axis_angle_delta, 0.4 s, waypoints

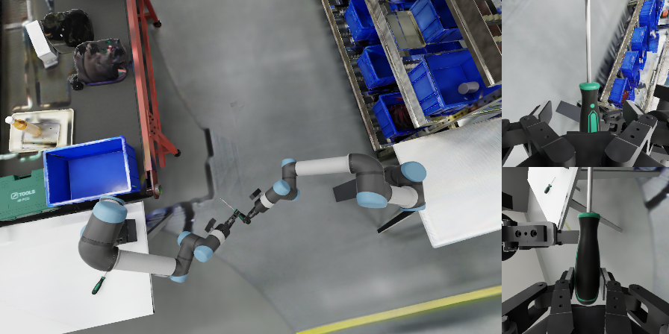R -68 72 266, -39 72 -58, 35 -46 -81, 29. L -48 129 273, 49 -59 -64, 41 -49 77, 85. Camera -89 52 1650, 21 -4 -98, -19 -98 0

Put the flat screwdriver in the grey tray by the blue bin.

right position: 13.2 -0.3 0.1; rotation: -0.03 -0.79 -0.61 10.0; gripper: 0.0
left position: 0.0 0.0 0.0; rotation: -0.07 -0.95 0.30 0.1; gripper: 8.5
